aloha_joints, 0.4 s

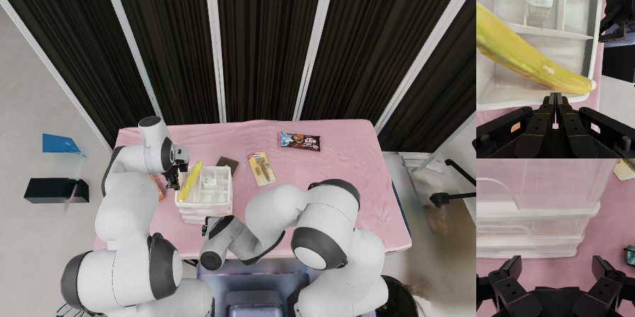R joints 15 15 44 -145 -90 138 94, 308 118 73, 62 -4 -78, -5 -100 1, 84. L joints 1 -13 5 -137 -1 113 50, 409 285 245, -19 -6 -98, -98 -1 19, 2. Camera -99 26 1244, 53 1 -85, -1 -100 -2
[0.015, -0.225, 0.086, -2.399, -0.026, 1.979, 0.881, 0.02, 0.256, 0.265, 0.764, -2.523, -1.572, 2.405, 1.635, 0.99]

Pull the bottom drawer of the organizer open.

[0.014, -0.213, 0.087, -2.403, -0.030, 1.970, 0.886, 0.01, 0.283, 0.425, 0.709, -2.467, -1.694, 2.347, 1.731, 0.99]
